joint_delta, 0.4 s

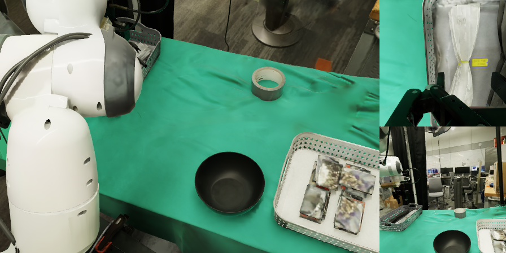R joints 25 31 16 -90 -12 119 33, 541 421 155, 1 -6 -100, -21 98 -6, 60. Camera 10 -227 961, 45 32 -83, 58 -82 0

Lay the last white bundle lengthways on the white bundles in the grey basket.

done
